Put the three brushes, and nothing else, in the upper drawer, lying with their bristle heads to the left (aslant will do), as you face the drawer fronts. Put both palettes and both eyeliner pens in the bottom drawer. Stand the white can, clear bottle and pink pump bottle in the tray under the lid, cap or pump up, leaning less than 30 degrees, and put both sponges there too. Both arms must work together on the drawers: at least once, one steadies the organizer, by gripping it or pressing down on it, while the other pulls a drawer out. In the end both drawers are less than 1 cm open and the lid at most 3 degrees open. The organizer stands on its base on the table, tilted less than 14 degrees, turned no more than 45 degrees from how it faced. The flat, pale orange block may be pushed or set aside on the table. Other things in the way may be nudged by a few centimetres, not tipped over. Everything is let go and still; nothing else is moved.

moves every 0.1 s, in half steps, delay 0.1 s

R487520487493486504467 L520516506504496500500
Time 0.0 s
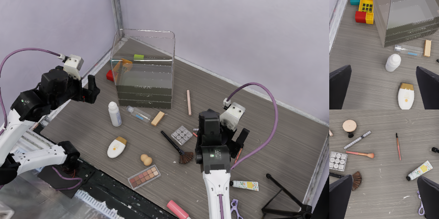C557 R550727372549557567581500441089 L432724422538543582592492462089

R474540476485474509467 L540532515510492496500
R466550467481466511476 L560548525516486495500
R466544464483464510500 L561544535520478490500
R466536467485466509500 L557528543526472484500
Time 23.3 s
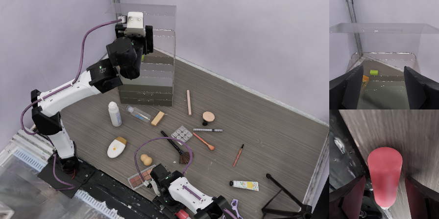C557 R512803328500600500567500574056 L479676442508496600600499492056

hold
hold
hold
R501500497499500498460
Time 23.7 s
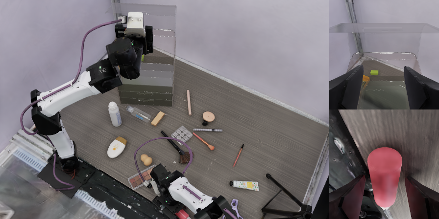C557 R512804328500600500567500574056 L479676442508496600600499492056

R501500497500500500460
R501500497500500500468
R501500497500500500482
R501500497500500500482
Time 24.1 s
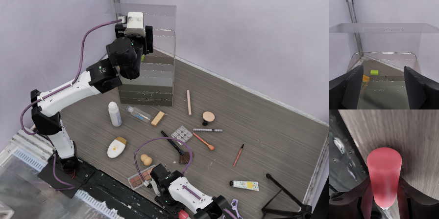C557 R512804328501600499567500574030 L479676442508496600600499492056

R501500497500500500482
R501484497
R502468499
R500450500
R498432504
R492428510
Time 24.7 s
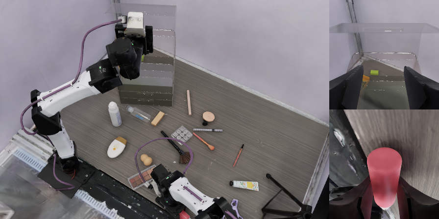C557 R513800327502600498567500574031 L479676442508496600600499492056

R492436510
R496456505
R498470504
R496476505
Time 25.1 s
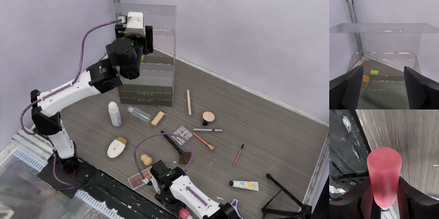C557 R513795327502600498567500574031 L479676442508496600600499492056

R492478510
R491478512507500503490
R491480515507500503490
R491482515507500503490
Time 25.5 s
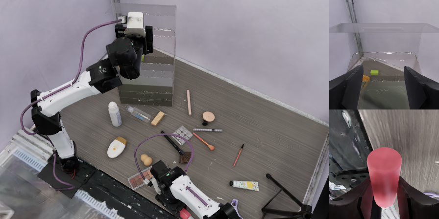C557 R513794327502600498567500574031 L479676442508496600600499492056

R495488508
R499496503
hold
hold
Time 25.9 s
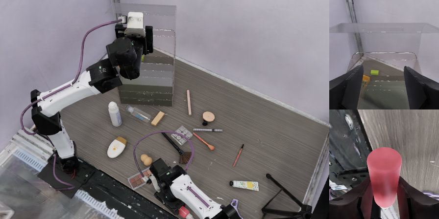C557 R512792328500600500567500574031 L479676442508496600600500492056

hold
hold
R482504513500490500490 L491528494496498500510
R463508525500480500490 L483556487491496501510
R463508525500478500490 L483556487491496501508
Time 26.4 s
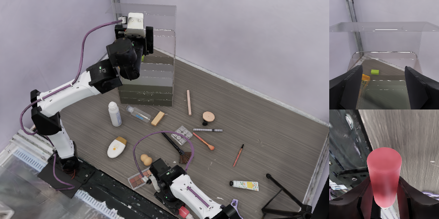C557 R511792329501600499565500576031 L479679442508498600600502492065

R456512532500474500490 L478560483489496497500
R454512535503470501490 L476564484487494494500
R443512542503466501490 L471582480485494495500
R455512534504472502490 L477562486488494496500
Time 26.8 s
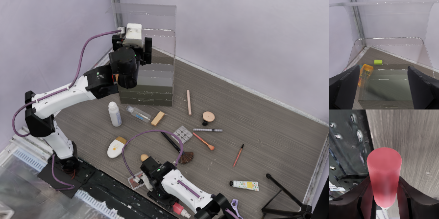C557 R505793332502600498555500584031 L475689439507504600600502493066

R458512535503472501490 L477566486488494496500
R456514536503470501490 L477570486487492494500
R445514541503466501490 L472588482485492495500
R456514532503472501490 L477568486488492496500
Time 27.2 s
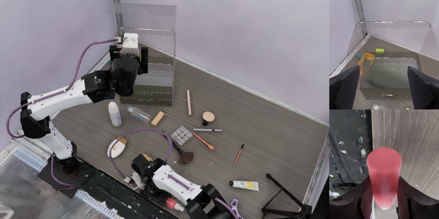C557 R498794337502600499544500590031 L472700436506511599600502494066

R469518526503478501490 L475568485488490496500
R479520520501482502490 L472570484488490496500
R479526520500484500490 L467586480486490497500
R482524516500486500490 L470568485490490499500
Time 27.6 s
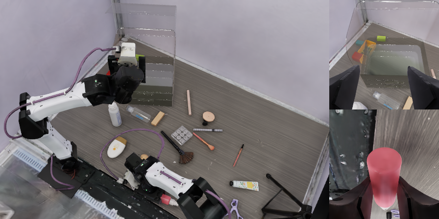C557 R495796339501600499536500593031 L469711434504518598600501495066

R482520513501488502490 L470566485491490496500
R484518512503490501490 L472568484491490496500
R484518512503490501490 L467584480489490497500
R487518510501492502490 L475564485491492496500
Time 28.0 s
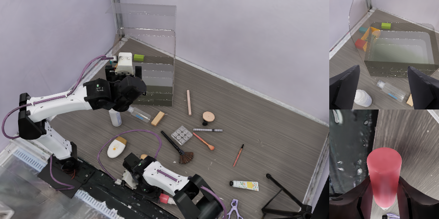C557 R493798340501600499533500594031 L465722431501524597600501499066

R491518508501494502490 L475566485489492497500
R493516507 L473568483488494496500
R494518506 L470582481486494497500
R498518504 L476564484489494497500
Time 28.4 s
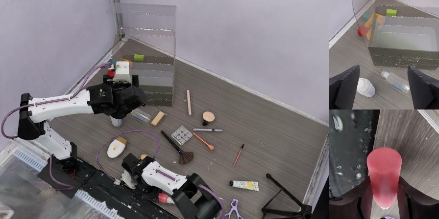C557 R492799341500600500532500595031 L461734428499530595600502501066

R498520501 L479562485490494495500
R500522500 L481566484489492493500
R502524499 L473584479486492497500
R503522498 L479564485489494497500
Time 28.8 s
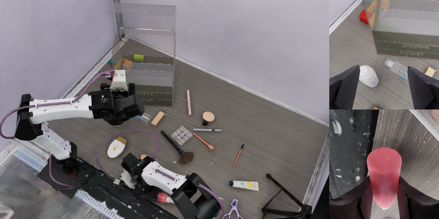C557 R491799342500600501532499595031 L457745426497536593600501503066

R505522497 L479564485491494496500
R506524494498496497490 L479564485490494495500
R506526494497496495490 L474578481488494496500
R507526493497496495490 L484558486491494494500
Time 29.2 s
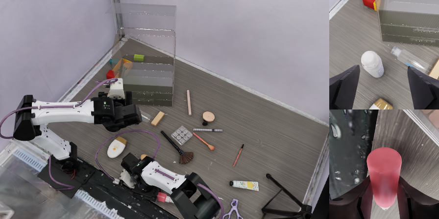C557 R491800343499600502532499595031 L453756423494542590600503505066

R509526492495496496490 L487554487491494494500
R509524492495496496490 L492548491492494491500
R509526492495496496490 L489552490493494493500
R511526491495496496490 L491548489493494493500
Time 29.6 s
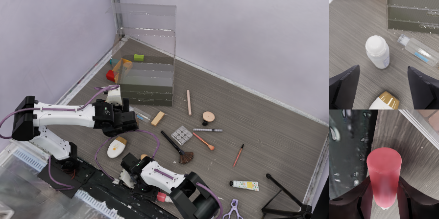C557 R490800343499600502532499595031 L450765420493547588600503507066

R511526491495496496490 L496538493496496493500
R510524489495496496490 L499530494496496493500
R510522489495498496490 L500524496499496494500
R510522489495498496490 L501518497499496494500
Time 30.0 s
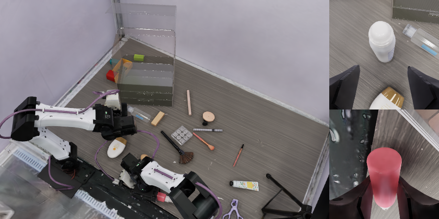C557 R490801343499600502531499595031 L448770419492551586600502508066

R510522489495498496490 L499518498
R511518491 L497518499
R506512494 L497518499499498498500
L500512500
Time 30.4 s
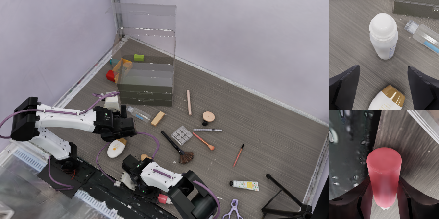C557 R492803341502600499531500595031 L447773418492552585600501509066

L501506502
hold
hold
hold
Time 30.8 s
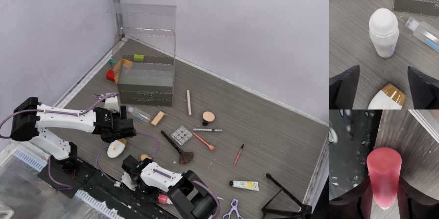C557 R492803341501600499530500595031 L448774418493553585600500509066

hold
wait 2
R498500501501500502522 L497510518
R498500501501500502522 L495520531504498500500
R500500500500500500519 L496526543
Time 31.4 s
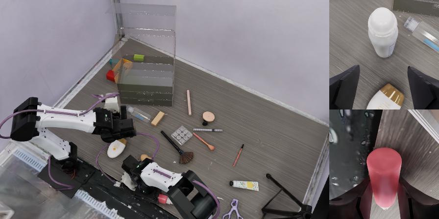C557 R492804341501600500530500595050 L447776419492553585600500510066

L499522548
R500478500 L508516547503504498500
R500458500 L513516544503506498500
R500458500 L515510528502506499500
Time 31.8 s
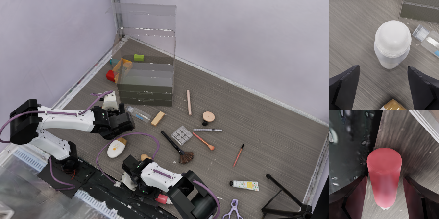C557 R492804341501600500530500595051 L444781426489551585599500513066

R497444502 L517508525502508499500
R494436506 L515506521500506500500
R494432506 L509512523
R496434505 L507510519
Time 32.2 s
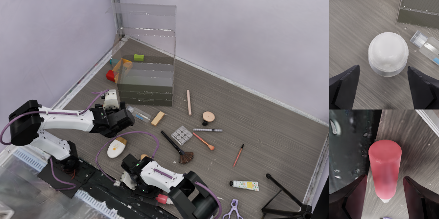C557 R492799342502600499530500595051 L445782429491550586599499512066

R498448501 L508510514
R500452500 L509510511498506501500
R500454500 L507512512498506504500
R498452501 L506514513498504504500
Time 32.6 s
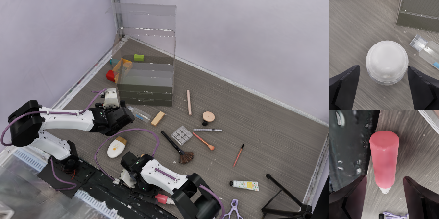C557 R492796341502600499530501595051 L445783430491550586599498511066

R496448505 L507512515
R495448503505500504500 L507512515
R495454503 L505512511
R497460502 L505508509
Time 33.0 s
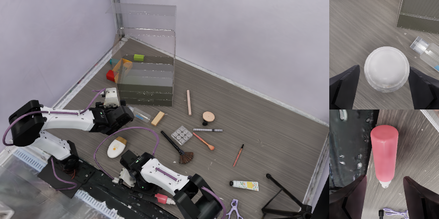C557 R492793342502600499530500595051 L445784432491550586599498511066

R497466502 L506506506
R497468502 L507506503
R495468503 L507506503
R495468503 L505506504
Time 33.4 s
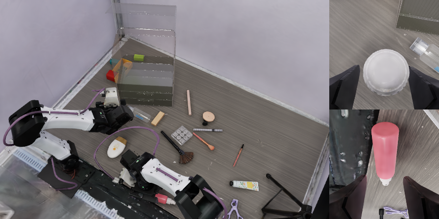C557 R492792341502600499530501595051 L446784432492550586599498511066

R493472504 L504506502
R497482502 L504502502
R501494497
R502502496
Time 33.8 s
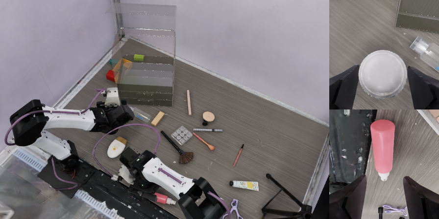C557 R491788342500600501530499595051 L446785433492551586600500510066

R501504497
hold
hold
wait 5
L500498500502500499460
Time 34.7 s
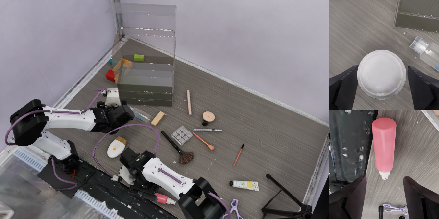C557 R491788342500600501530499595051 L446785433492551586600500509066

L500498500502500499460
L500498500502500499467
L500498500500500500481
L500498500500500500481
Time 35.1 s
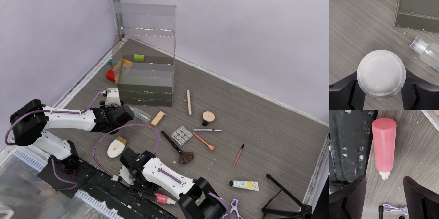C557 R491788342500600501530499595051 L446785433492551586600500509043

L500498500500500500481
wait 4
L500480493
L502460487
L507436484502504499490
L514416484502506496490
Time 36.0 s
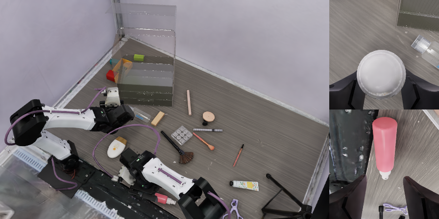C557 R492788341501600500530500595051 L446783432492552585600502509043

L535400495504518495490
L553392505502530499490
L570388516501542502490
L581386518500552504490
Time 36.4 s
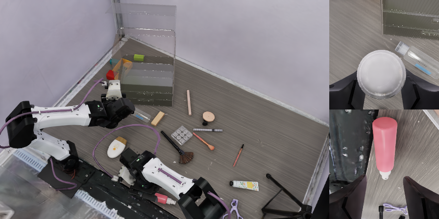C557 R492788341501600500530500595051 L454768432503551586600498498043

L590384520500558504490
L592382524501558502490
L600380526501560502490
L605384523501562502490
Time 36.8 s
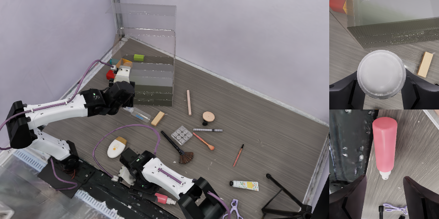C557 R492788341501600500530500595051 L466750436523551583597498474042

L602396525502562503490
L595406524500560504490
L582438542500546504490
L570464558499534503490
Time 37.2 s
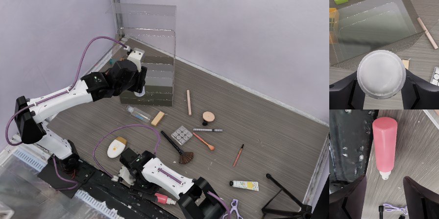C557 R492788341501600500530500595051 L480735442542551575588499452042

L548488541501522502490
L544496548500516500490
L548486555504512495490
L543474551505510490490
